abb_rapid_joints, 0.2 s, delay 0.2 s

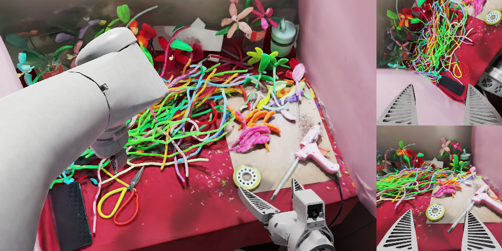R joints -113 -8 -1 -155 22 -51 -13, 435 -171 73, 85 12 -51, 5 -99 -14, 119. L joints -97 3 153 -113 -128 47 -11, 483 173 309, 34 19 -92, -78 -50 -39, 119. Camera 43 75 1053, 51 -8 -86, -16 -99 0
T_ROB_R: MoveAbsJ [-112.5,-8.1,-0.8,-154.6,22.0,-51.3,-13.1], vmax, fine, tool0;
T_ROB_R: g_MoveTo 119.0;
T_ROB_L: MoveAbsJ [-96.9,3.4,152.9,-113.1,-128.3,47.4,-10.8], vmax, fine, tool0;
T_ROB_L: g_MoveTo 119.0;

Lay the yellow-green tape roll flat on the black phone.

T_ROB_R: MoveAbsJ [-93.8,-15.5,-6.2,-147.1,30.0,-66.6,-23.2], vmax, fine, tool0;
